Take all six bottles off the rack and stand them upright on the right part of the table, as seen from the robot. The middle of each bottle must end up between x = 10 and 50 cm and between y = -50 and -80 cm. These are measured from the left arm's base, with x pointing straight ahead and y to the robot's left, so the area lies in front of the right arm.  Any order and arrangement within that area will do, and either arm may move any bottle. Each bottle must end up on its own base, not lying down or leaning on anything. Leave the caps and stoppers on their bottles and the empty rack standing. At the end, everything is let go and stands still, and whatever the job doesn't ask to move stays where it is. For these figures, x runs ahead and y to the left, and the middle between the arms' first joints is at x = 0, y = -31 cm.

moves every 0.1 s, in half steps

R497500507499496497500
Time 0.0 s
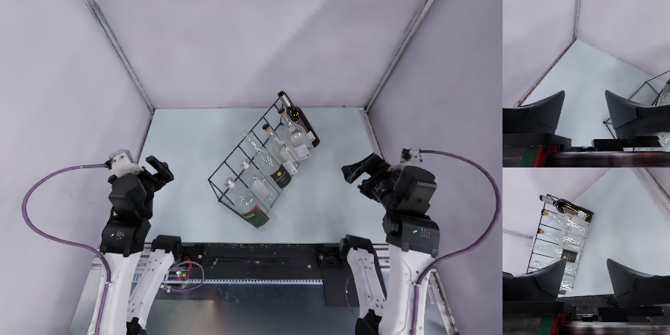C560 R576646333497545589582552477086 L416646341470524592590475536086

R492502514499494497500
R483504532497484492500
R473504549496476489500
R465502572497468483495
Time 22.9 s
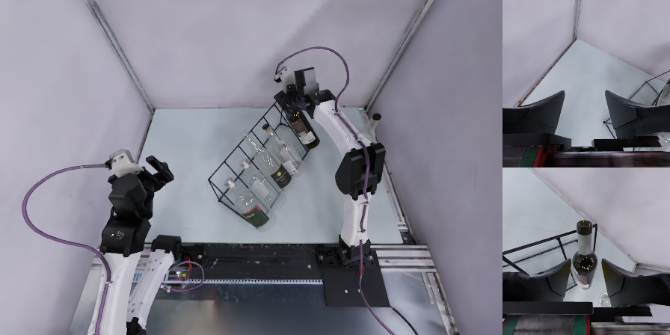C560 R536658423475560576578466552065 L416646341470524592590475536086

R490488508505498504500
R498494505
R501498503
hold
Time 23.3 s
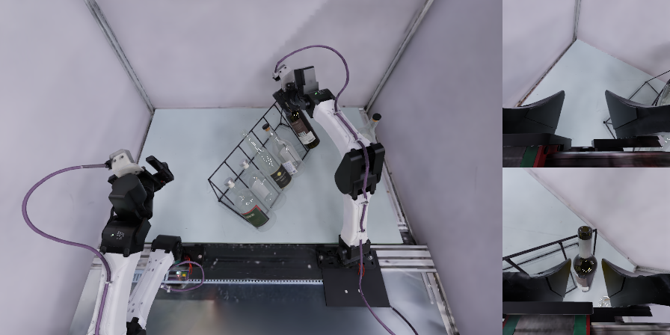C560 R535656424473558577578466553065 L416646341470524592590475536086

R504502500
R504504500
R504504500
R504504500
R503504499
R503504499
R503504499
R503504499
R503504499
R503504499
R503504499
R503504499
R503504499
R503504499
R498512508498502499491
R494522517496504498491
R488534532496506498489
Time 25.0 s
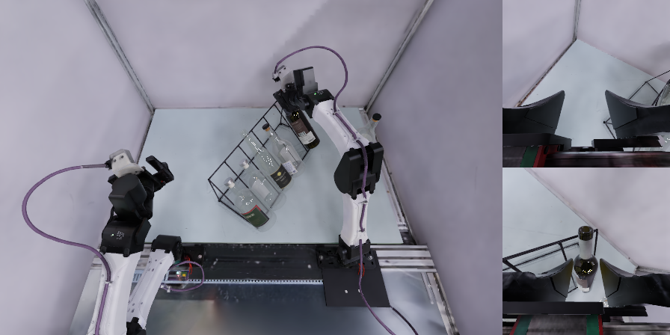C560 R534659426474559576578466553056 L416646341470524592590475536086

R484534543498506499494
R483524543500504500494
R485512537
R488498527
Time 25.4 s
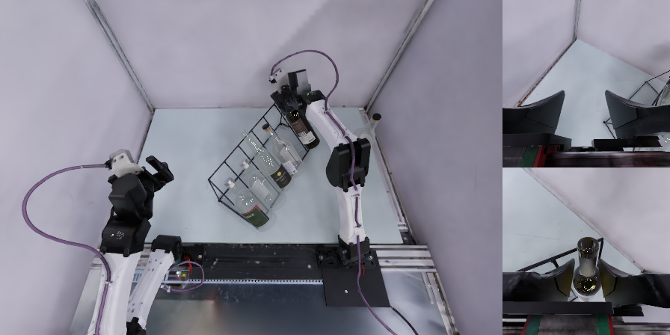C560 R532666432474560576578467553050 L416646341470524592590475536086

R491494520
R493490510
R495492506
R496496505
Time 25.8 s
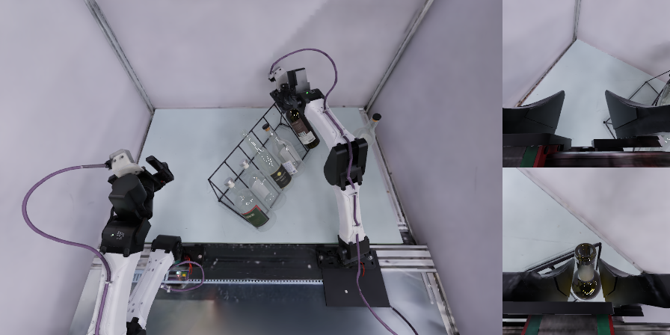C560 R532666434474560576579467552049 L416646341470524592590475536086

R497496503
R496496505
R494496504501502498491
R495498502501502498491
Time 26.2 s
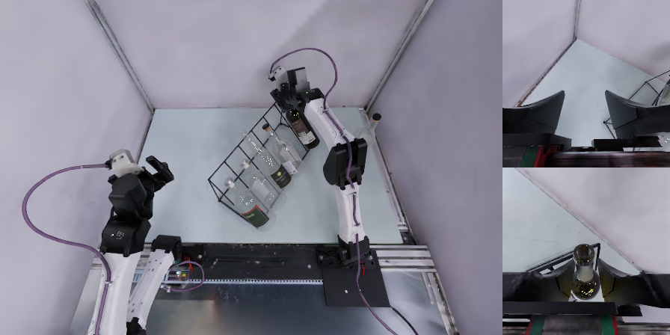C560 R532665435476559577579466551044 L416646341470524592590475536086

R494500499501500498493
R493500497
R490500498
R490502498
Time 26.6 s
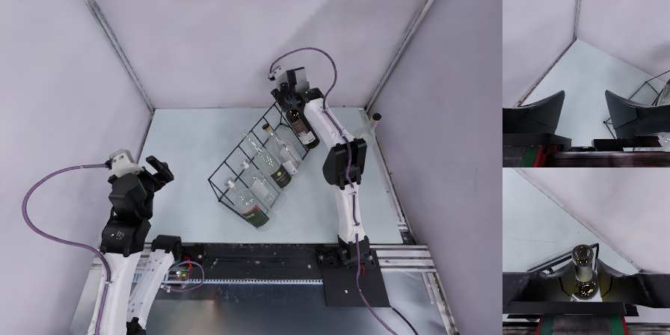C560 R532665435477559577579466550041 L416646341470524592590475536086

R495500498500498500460
R495500498500498500460
R498500499500498500473
R504498502500500500473
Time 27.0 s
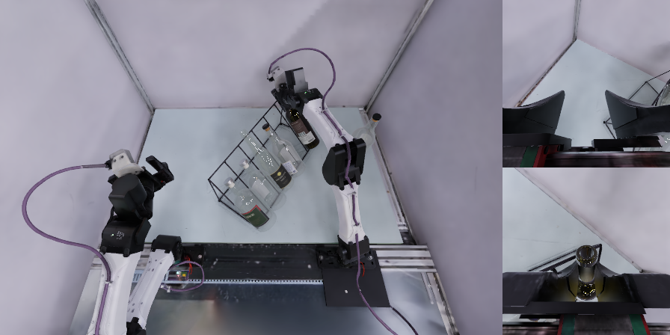C560 R531665434476560577579466551027 L416646341470524592590475536086

R504498502500500500473
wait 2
R504490500502500501490
R504484500505500504490
R511462496508500510490
R514442493512500517490
R525418485517500525490
R531394477521500532490
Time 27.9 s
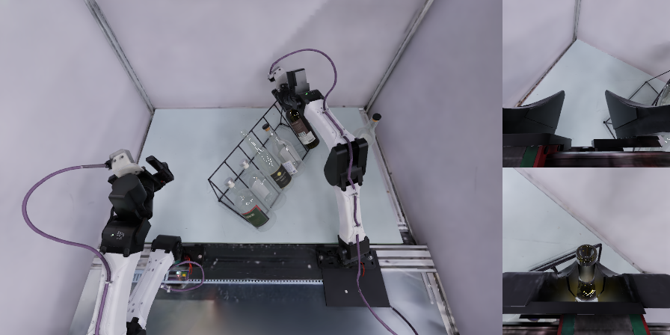C560 R531665434473557577579468552027 L416646341470524592590475536086

R546378466525502538490
R560364461529506542490
R570360457534508542490
R574358455535508543490
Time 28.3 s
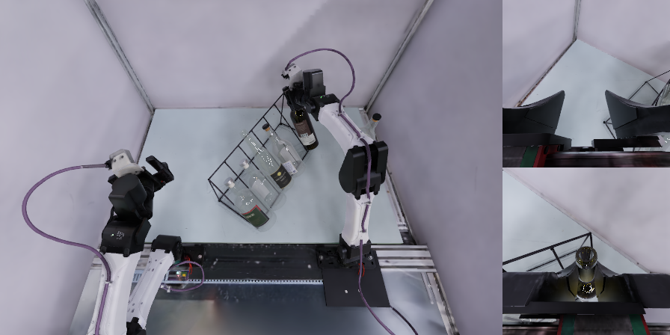C560 R538657428465549580584478550027 L416646341470524592590475536086

R575362455538506542490
R575364457539506540490
R556378469535504529490
R548382471534504527490
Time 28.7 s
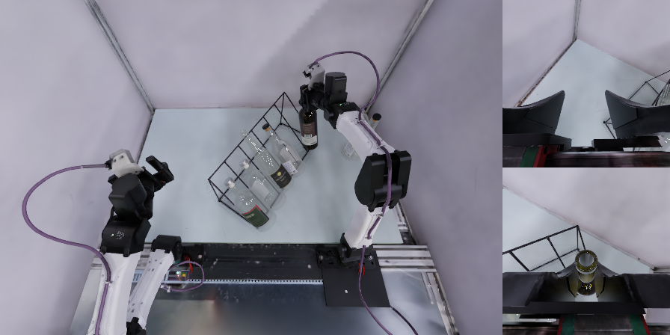C560 R548651422462539584588489546027 L416646341470524592590475536086

R540384474535504525490
R540382470535502525490
R531384470532502521490
R536376470531502523490
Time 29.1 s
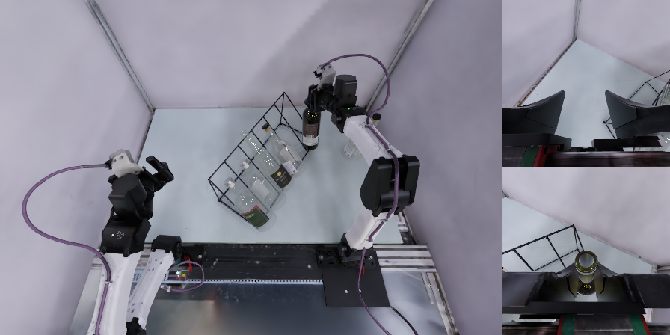C560 R553649420460534585590494544027 L416646341470524592590475536086

R537372467530504525490
R532370468530502525490
R523368469529502524490
R507372475531500519490
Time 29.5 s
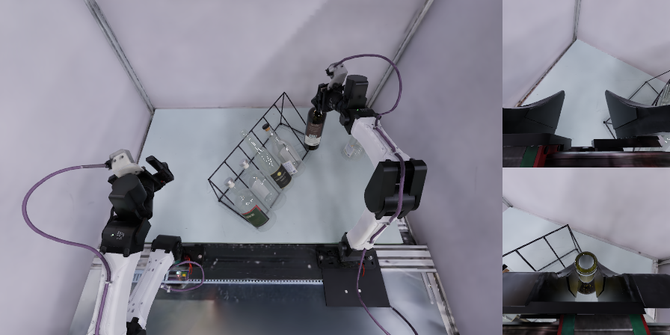C560 R559647418462532587592502540027 L416646341470524592590475536086

R497380477531498514490
R495382478531496510490
R495384478531496510490
R495384478531496510490
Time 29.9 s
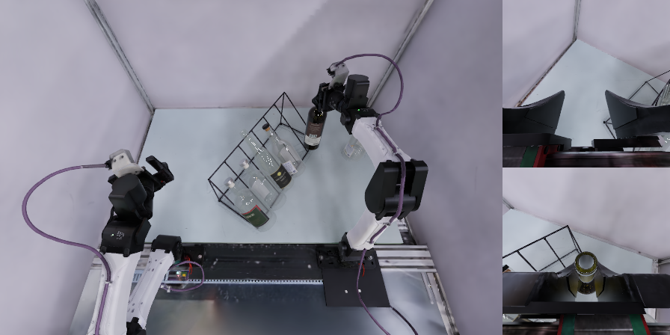C560 R559646418462531587592502540027 L416646341470524592590475536086

R495384478531496510490
R496388480531496510490
R496404485527498508490
R499430493523500504490
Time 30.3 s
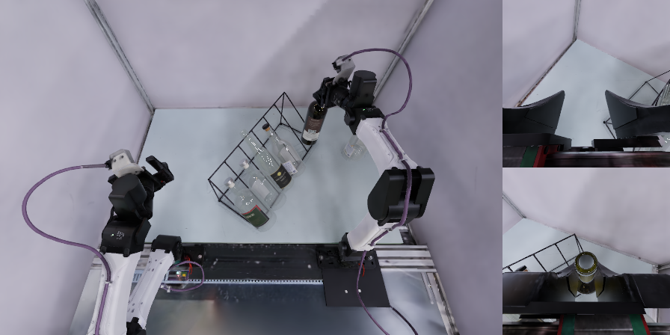C560 R558635415458522588591504542027 L416646341470524592590475536086

R505462502516502499490
R509490509509504495490
R510508511502504496490
R509514509
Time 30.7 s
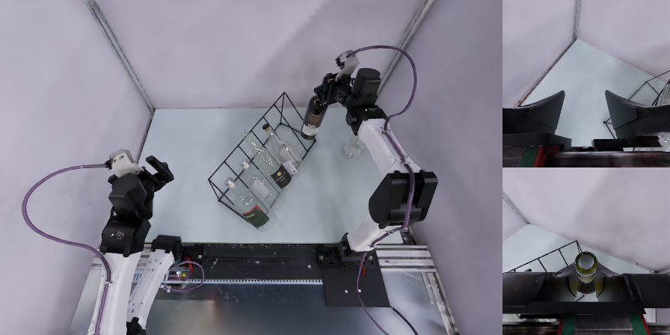C560 R557630415457516589590503543027 L416646341470524592590475536086

R507514508
R505512509
R512512503499504497490
R518512499499506497490
R533512486497510497490
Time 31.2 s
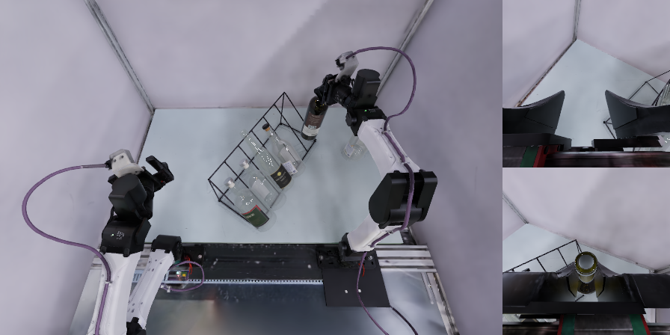C560 R558632415458517589591502542027 L416646341470524592590475536086

R547508473497516497490
R566496457497520497490
R577480443500524496490
R578468435502526496490
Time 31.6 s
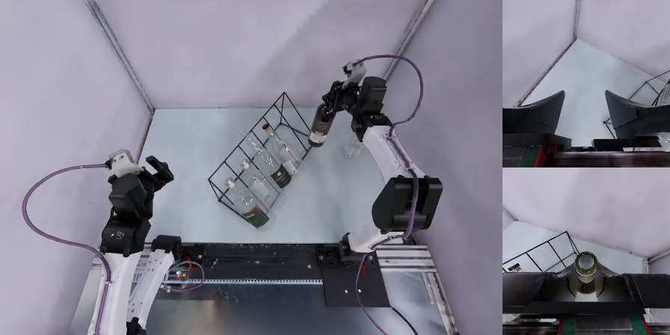C560 R568636410467521592594502533027 L416646341470524592590475536086

R576474429500528496490
R568494428497528497490
R563514425494530499490
R555530422491534500490
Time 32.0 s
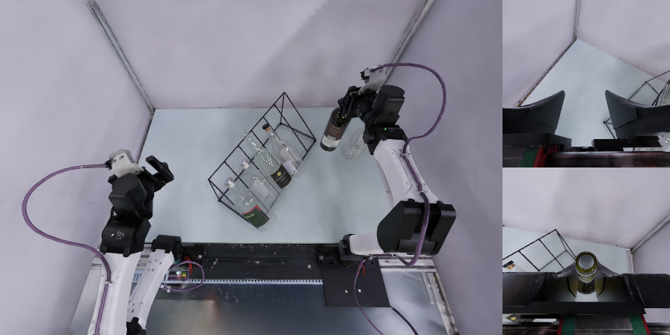C560 R578633399481519596598500519027 L416646341470524592590475536086

R552532420491538500490
R550528420493540501490
R555522419497542503490
R564520428497544503490
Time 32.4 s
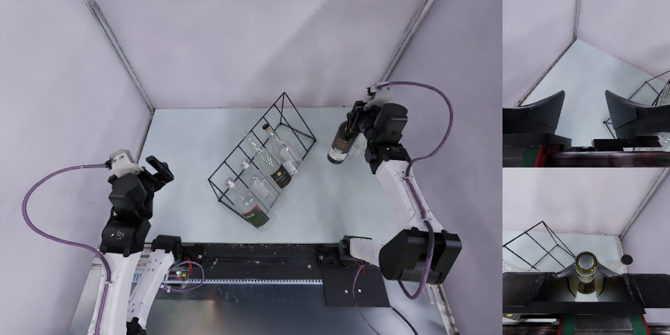C560 R585637387498520598600498502027 L416646341470524592590475536086

R573520437496544505490
R584520451496544505490
R594524457493544506490
R598526464491542505490
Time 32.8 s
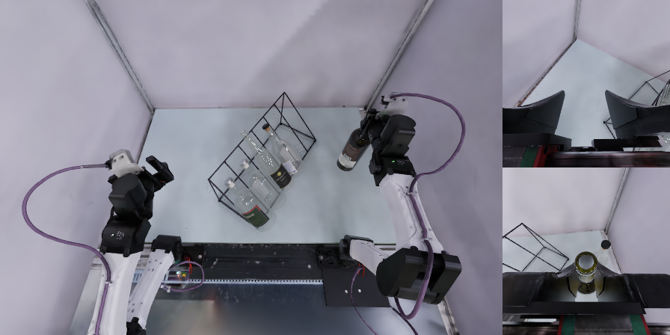C560 R597638379517519597598498483027 L416646341470524592590475536086

R595526466491540505490
R587526469493534506490
R578528470493530506490
R565532473495520506490
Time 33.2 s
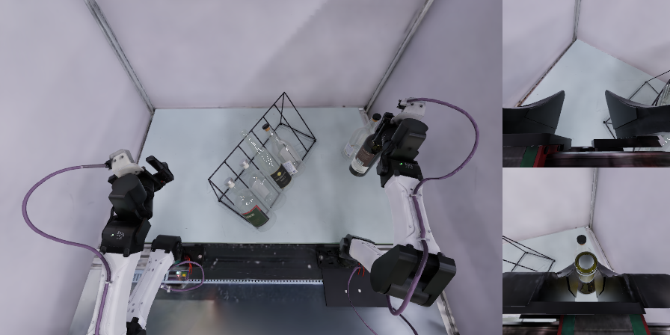C560 R610641375533522592594498466027 L416646341470524592590475536086

R554530478496514505490
R538532484498506505490
R523528493
R509524500
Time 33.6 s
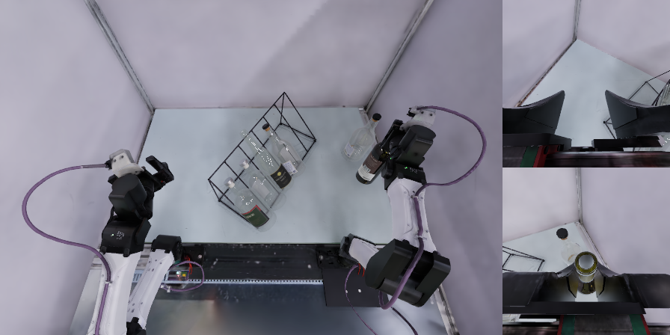C560 R619647371540525588591499459027 L416646341470524592590475536086

R499524506504494502490
R495514506
R495512506
R497510507
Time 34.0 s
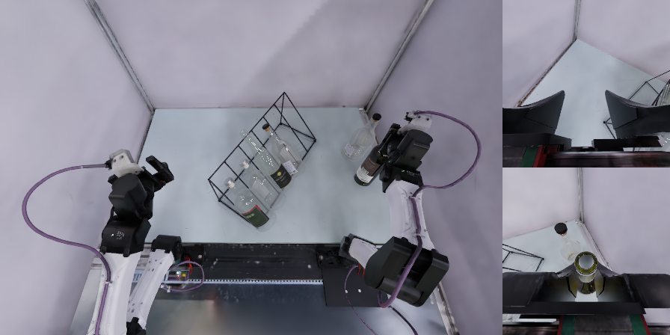C560 R618650371539525589592499460027 L416646341470524592590475536086

R498512505
R498514505
R498514505
R498514505
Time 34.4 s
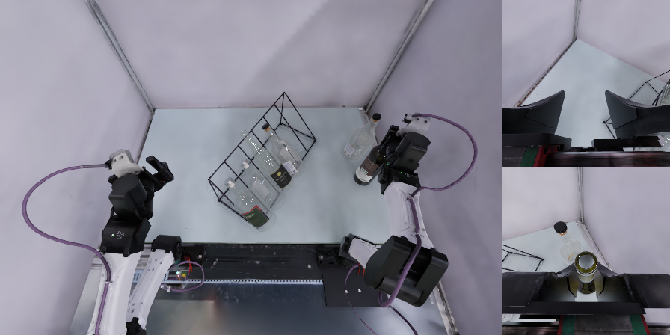C560 R618652371539523589592499460027 L416646341470524592590475536086

R498516504
R497520503
R497520503
R497520503496498505490
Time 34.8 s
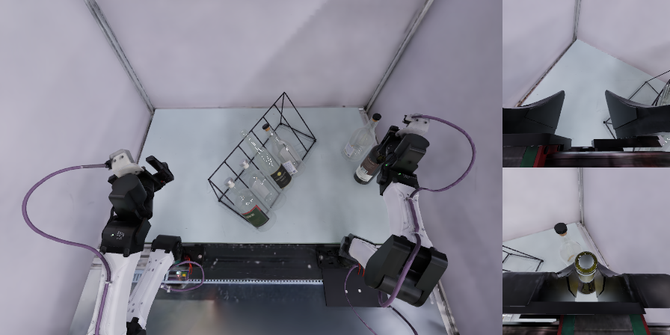C560 R618652371539521590592499461027 L416646341470524592590475536086

R497520503494498504490
R495520502494498504490
R496520500494498504490
R497520501494500504490
R497520501494500504490
R497520501494500504490
R497518501494500504490
R497518501494500504490
R498518499494500504490
R498518499494500504490
R498518499494500504490
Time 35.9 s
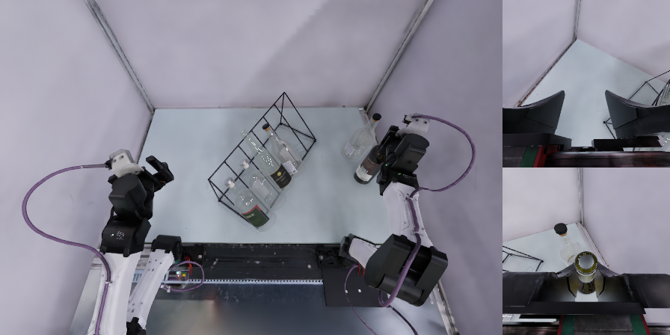C560 R619652371539521590592499461027 L416646341470524592590475536086

R498518499494500504490
R498516499494500504490
R497516497494500504490
R497516497494500504490
R497516497494500504490
R497516497494500504490
R497516497494500504490
R497516497494500504490
R497516497494500504490
R497516497494500504490
R497514497495500502490
R497514497495500502490
R497510497495498502525
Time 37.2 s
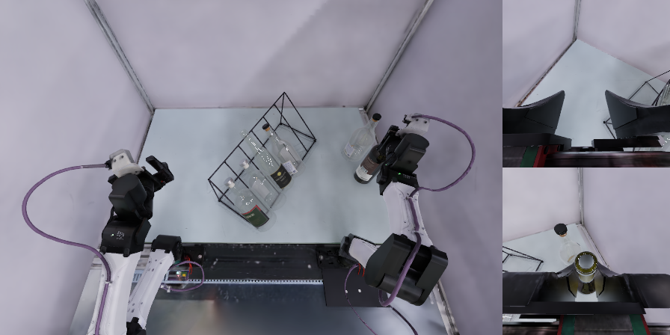C560 R619652372539521590592499461027 L416646341470524592590475536086

R497506497495498502525
R497506497495498502540
R501482503503500497520
R503460508512498492513
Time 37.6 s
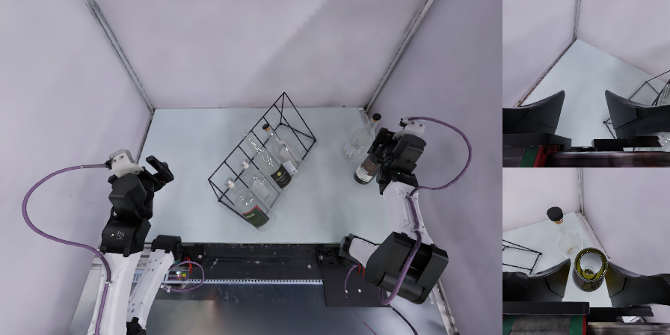C560 R618659370537532587592501460067 L416646341470524592590475536086

R506452511515498491500
R506448511518498490500
R505446513518498489500
R507446514518498489500
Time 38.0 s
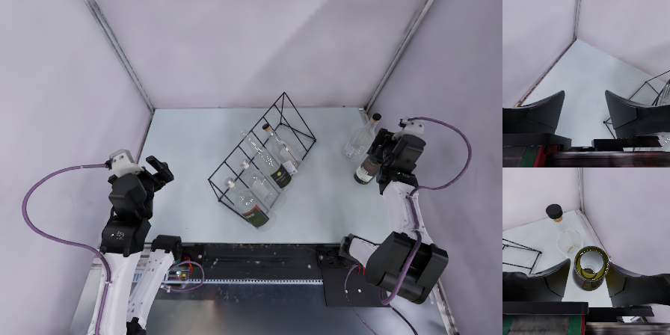C560 R617659370537532587592501460068 L416646341470524592590475536086

R504444506518500490500
R501446498515500491500
R492454474509500495500
R483460455502500496500
